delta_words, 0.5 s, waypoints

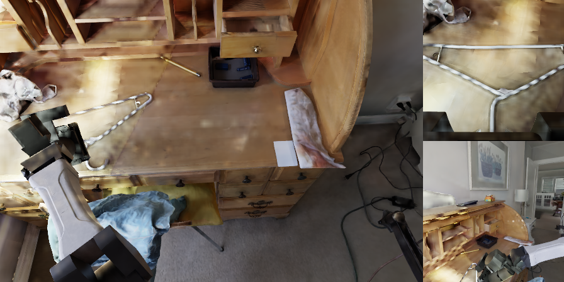R -368 675 334, -22 70 67, 95 -1 32, 34. Camera 912, 0 87 49, 100 0 0

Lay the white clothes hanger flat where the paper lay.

R left 10 down 48 away 19 tipaway 0 open 1
